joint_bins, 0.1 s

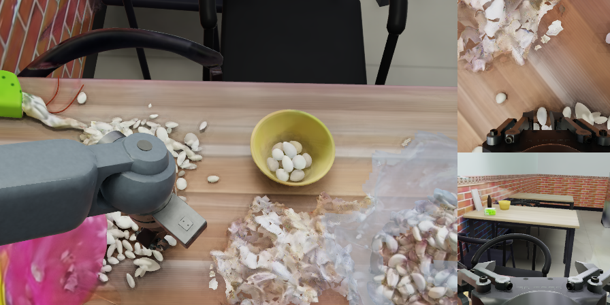R joints -95 62 71 135 39 -33 -25, 423 -323 310, 93 28 -24, 29 -96 2, 103. L joints -25 -40 84 -104 0 23 57, 412 189 13, 6 -4 -100, -84 54 -8, 22. Camera 105 50 945, 46 6 -88, 13 -99 0

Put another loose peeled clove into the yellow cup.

128 128 128 128 128 128 128 255 128 128 128 128 128 128 128 50
